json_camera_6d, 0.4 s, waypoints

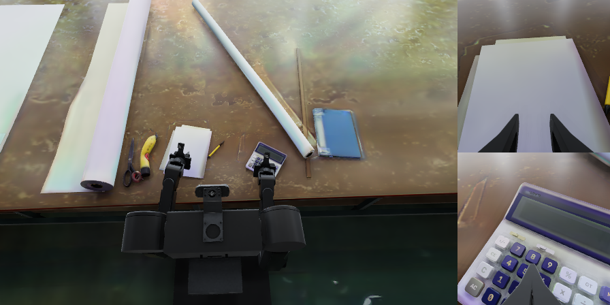R 171 52 1299, 2 -45 89, 100 6 1, 0. L -218 2 1289, 15 -49 86, 97 22 -5, 29. Camera 1213, 1 -48 -88
{"right": {"position": [0.171, 0.052, 1.299], "rotation": [0.055, -0.890, -0.453, 0.998, 0.058, 0.009], "gripper": 0.000}, "left": {"position": [-0.218, 0.002, 1.289], "rotation": [0.163, -0.847, -0.506, 0.975, 0.218, -0.050], "gripper": 0.029}}

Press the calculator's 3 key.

{"right": {"position": [0.171, 0.057, 1.291], "rotation": [0.095, -0.922, -0.376, 0.993, 0.112, -0.022], "gripper": 0.000}, "left": {"position": [-0.169, -0.016, 1.301], "rotation": [0.273, -0.859, -0.434, 0.925, 0.358, -0.126], "gripper": 0.030}}
